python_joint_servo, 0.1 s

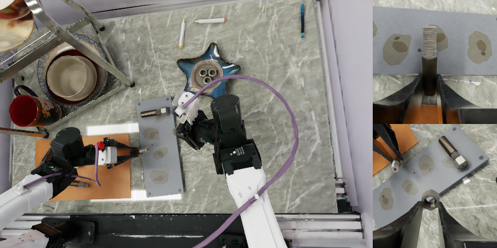R joints 13 98 59 -9 -52 -21, 345 -91 120, 22 87 -45, 88 -38 -30, 24. L joints -21 98 35 18 54 33, 274 71 46, 11 -91 -40, -98 -16 9, 20. Camera 304 -194 707, 10 15 -98, 3 -99 -14
right.servo_j([0.234, 1.718, 1.028, -0.159, -0.900, -0.362])
right.gripper.move(0.024)
left.servo_j([-0.363, 1.712, 0.617, 0.319, 0.945, 0.568])
left.gripper.move(0.020)

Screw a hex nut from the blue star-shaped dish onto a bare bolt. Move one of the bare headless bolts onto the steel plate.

right.servo_j([0.274, 1.613, 0.904, 0.036, -1.102, -0.372])
right.gripper.move(0.000)
left.servo_j([-0.402, 1.735, 0.622, 0.520, 1.014, 0.475])
left.gripper.move(0.000)
